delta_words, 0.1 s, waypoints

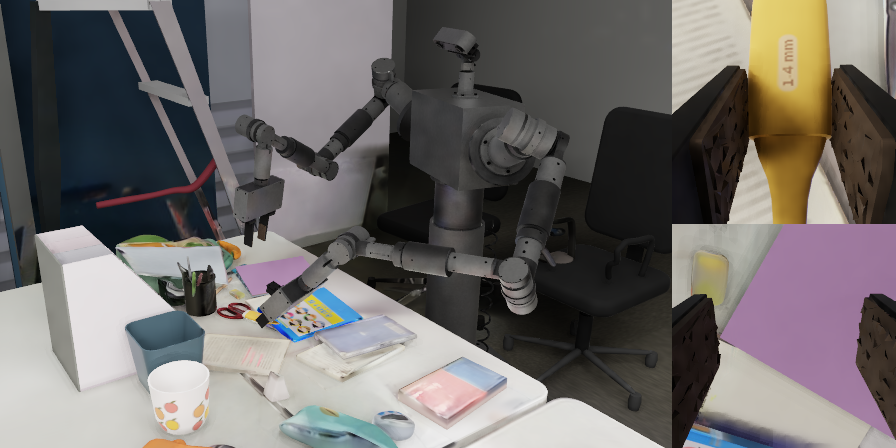R -219 694 1790, -14 99 9, 57 1 82, 46. L -163 779 1488, -58 72 38, 53 -2 85, 26. Camera 846, 0 34 94, 100 0 0

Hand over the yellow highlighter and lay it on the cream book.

R right 0 tipaway 0 close 1 L near 51 ccw 2 tipleft 1 close 5
